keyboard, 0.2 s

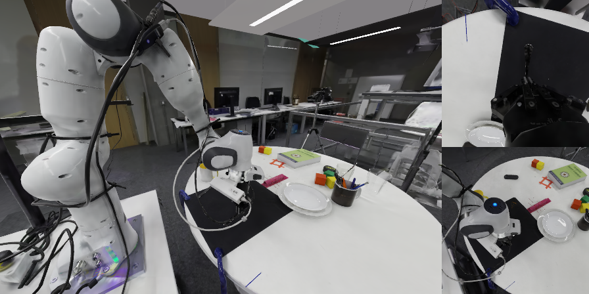R 61 477 481, 0 100 0, -69 0 72, 5. Camera 538, -1 37 93, 100 3 0

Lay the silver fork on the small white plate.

> x5
